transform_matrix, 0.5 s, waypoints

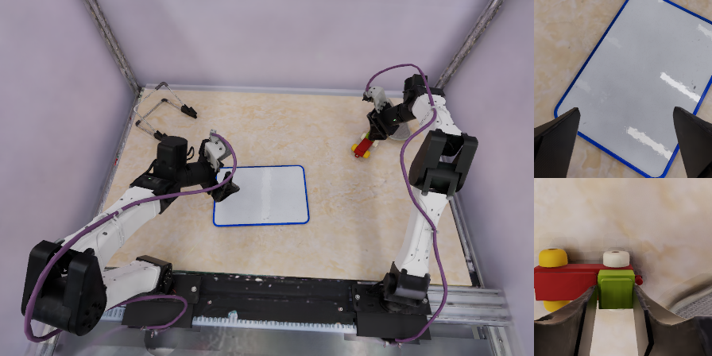R 531 -321 52, 32 47 -82, 81 -59 -2, 31. L 288 146 144, 50 -72 -49, -82 -57 1, 87. Camera -113 16 861, 49 2 -87, 5 -100 0
right matrix: 0.493 0.810 0.318 0.531 0.658 -0.586 0.473 -0.321 0.569 -0.025 -0.822 0.052; gripper: 0.031
left matrix: 0.289 -0.819 0.496 0.288 -0.394 -0.574 -0.718 0.146 0.872 0.013 -0.488 0.144; gripper: 0.087

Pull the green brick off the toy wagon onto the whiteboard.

right matrix: 0.584 0.711 0.391 0.436 0.576 -0.702 0.418 -0.165 0.572 -0.019 -0.820 0.094; gripper: 0.000
left matrix: 0.288 -0.820 0.495 0.288 -0.393 -0.573 -0.719 0.146 0.873 0.012 -0.487 0.144; gripper: 0.088
